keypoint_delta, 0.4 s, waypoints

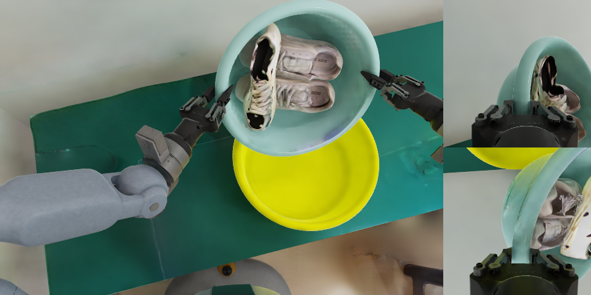R 334 733 412, -67 25 70, -74 -36 -58, 27. L 8 721 370, 53 19 83, 82 -34 -45, 28. Camera 1085, 0 95 30, 100 0 0

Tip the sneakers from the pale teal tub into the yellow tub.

R509502492484472493524493524 L511495509484494510530474488
